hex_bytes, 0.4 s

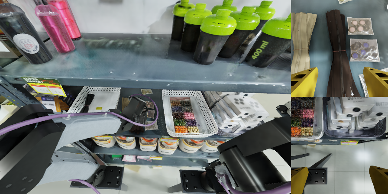R 428 363 150, 2 89 46, 100 -1 -2, 93. L -47 531 347, 11 74 66, 99 -3 -12, 69. Camera 584, 0 74 67, 100 0 0

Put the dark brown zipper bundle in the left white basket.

80080080080080080000078D7E686A83279F82944D
